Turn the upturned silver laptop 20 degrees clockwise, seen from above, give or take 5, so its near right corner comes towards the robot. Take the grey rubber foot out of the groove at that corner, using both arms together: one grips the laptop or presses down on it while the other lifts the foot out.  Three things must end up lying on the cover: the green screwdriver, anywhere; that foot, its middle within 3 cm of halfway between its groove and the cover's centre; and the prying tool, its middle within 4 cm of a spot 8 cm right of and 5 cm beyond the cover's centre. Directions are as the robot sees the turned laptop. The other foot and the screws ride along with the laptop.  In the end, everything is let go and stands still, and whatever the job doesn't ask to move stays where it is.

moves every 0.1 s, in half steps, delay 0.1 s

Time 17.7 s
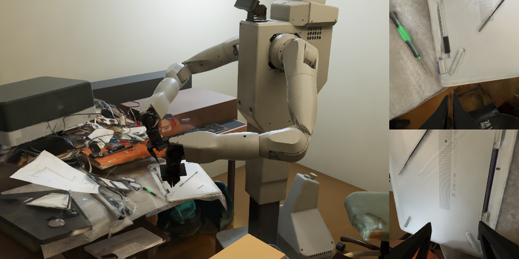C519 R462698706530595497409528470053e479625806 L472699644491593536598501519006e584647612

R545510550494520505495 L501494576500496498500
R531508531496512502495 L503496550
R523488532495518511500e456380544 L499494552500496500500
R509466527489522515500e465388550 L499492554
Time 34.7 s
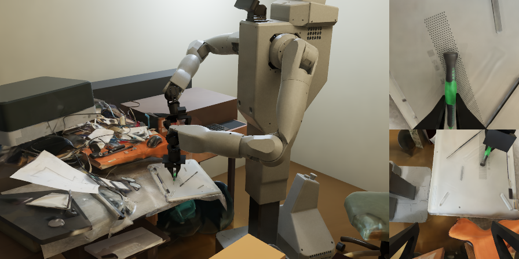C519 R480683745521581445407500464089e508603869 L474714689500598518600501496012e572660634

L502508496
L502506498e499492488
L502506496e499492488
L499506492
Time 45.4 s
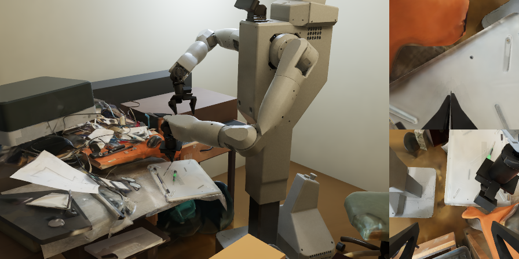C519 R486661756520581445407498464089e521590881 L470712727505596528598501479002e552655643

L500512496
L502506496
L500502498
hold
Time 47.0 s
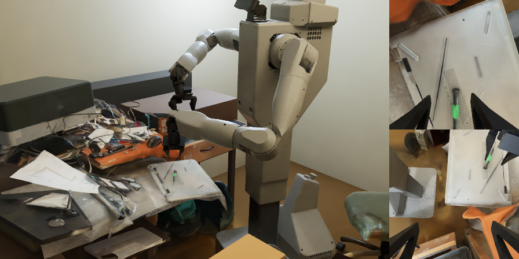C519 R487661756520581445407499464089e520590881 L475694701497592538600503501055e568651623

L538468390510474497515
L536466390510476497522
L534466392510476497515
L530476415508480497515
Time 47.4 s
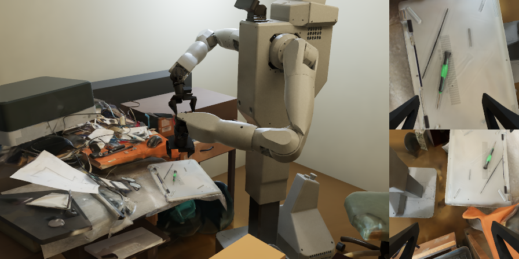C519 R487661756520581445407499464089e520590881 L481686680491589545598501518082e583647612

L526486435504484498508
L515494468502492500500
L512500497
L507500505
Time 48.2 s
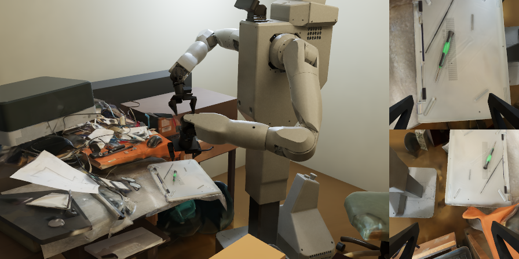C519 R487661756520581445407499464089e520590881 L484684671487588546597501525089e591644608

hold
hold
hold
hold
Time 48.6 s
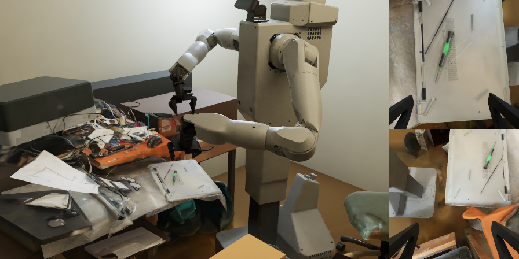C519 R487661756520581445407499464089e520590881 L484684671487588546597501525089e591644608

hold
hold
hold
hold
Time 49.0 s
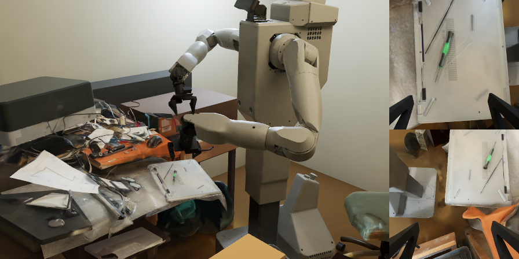C519 R487661756520581445407499464089e520590881 L484684672487588546597501525089e591644608

hold
hold
hold
hold
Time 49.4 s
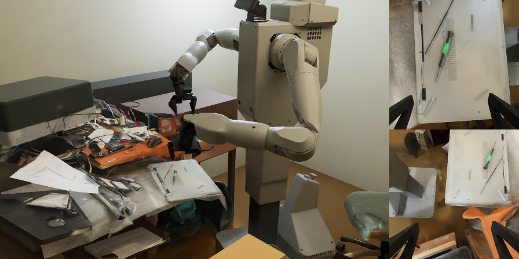C519 R487661756520581445407499464089e520590881 L484684672487588546597501525089e591644608

done
